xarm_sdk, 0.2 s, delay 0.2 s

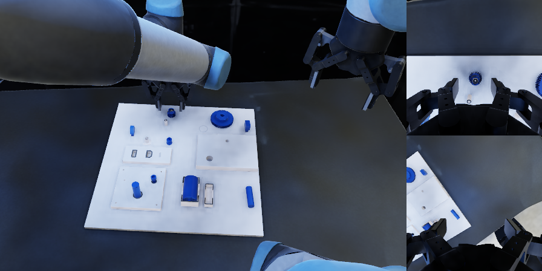R 326 -252 309, 0 -1 -100, -67 -74 1, 85. L 599 34 48, 0 0 -100, -15 -99 0, 49. Camera -101 42 717, 65 -9 -75, -12 -99 2
right.set_servo_cartesian([326.2, -251.8, 309.4, 179.5, -0.1, -42.4])
right.set_gripper_position(849)
left.set_servo_cartesian([598.6, 33.6, 48.1, -179.8, 0.2, -8.8])
left.set_gripper_position(486)

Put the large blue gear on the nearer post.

right.set_servo_cartesian([326.1, -251.8, 309.3, 179.5, -0.1, -42.4])
left.set_servo_cartesian([600.1, 33.0, 52.6, -180.4, -0.2, -8.8])
left.set_gripper_position(487)
